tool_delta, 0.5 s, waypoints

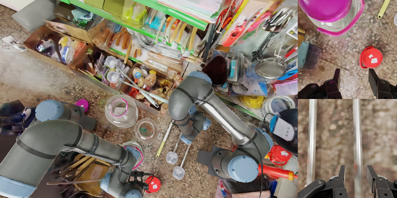R 279 1449 103, 0 92 -40, -90 17 41, 35. L -72 1131 -229, -2 100 2, 100 2 -1, 46. Camera 1509, 0 97 24, 100 0 0

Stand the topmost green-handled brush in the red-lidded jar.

R567462315499499501501 L695562507517517459500
